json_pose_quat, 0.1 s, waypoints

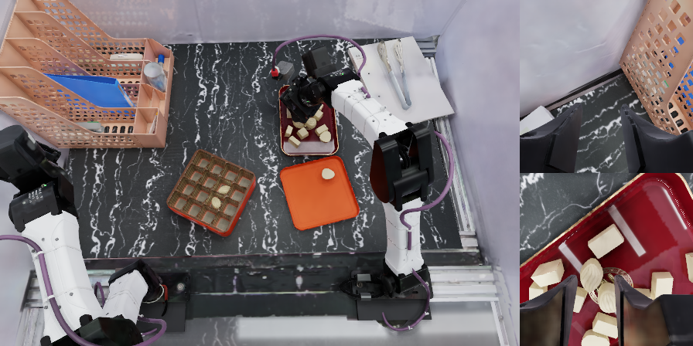R 479 -91 50, 30 41 -86, 81 -58 0, 36. L 259 518 245, 47 78 -42, 88 -46 13, 40. Camera -10 23 894, 34 0 -94, -1 -100 -1
{"right": {"position": [0.479, -0.091, 0.050], "rotation": [0.119, -0.857, -0.441, -0.237], "gripper": 0.036}, "left": {"position": [0.259, 0.518, 0.245], "rotation": [0.230, -0.702, -0.465, -0.488], "gripper": 0.040}}

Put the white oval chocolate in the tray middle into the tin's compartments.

{"right": {"position": [0.471, -0.094, 0.029], "rotation": [0.117, -0.862, -0.441, -0.220]}}
